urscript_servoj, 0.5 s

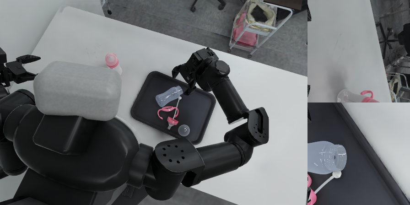R joints -56 -52 65 -96 -171 11 -86, 399 -201 93, -21 18 -96, -65 -76 0, 92. L joints 33 8 60 -141 2 45 -77, 273 432 189, 75 -34 -57, -42 -91 0, 92. Camera 30 -186 986, 27 9 -96, 32 -95 0
servoj([-0.9714, -0.9104, 1.1264, -1.6749, -2.9872, 0.1946, -1.5090]) # right
rq_move(0) # right
servoj([0.5740, 0.1472, 1.0457, -2.4558, 0.0325, 0.7784, -1.3478]) # left
rq_move(0) # left

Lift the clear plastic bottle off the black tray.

servoj([-0.8835, -0.8718, 1.1827, -1.6254, -2.8906, 0.1986, -1.3845]) # right
